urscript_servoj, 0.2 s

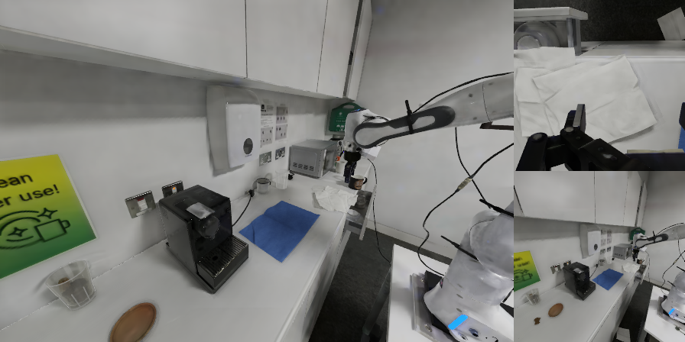R joints -10 -17 -10 -129 -12 112 -14, 194 424 204, 15 -5 -99, -99 -1 -15, 88. Camera -706 290 544, 71 61 -36, 65 -76 0
servoj([-0.1730, -0.2930, -0.1700, -2.2443, -0.2121, 1.9538, -0.2490])
rq_move(0)

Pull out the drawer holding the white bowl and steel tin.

servoj([-0.2349, -0.1027, -0.2771, -2.0326, -0.1961, 1.8766, -0.4258])
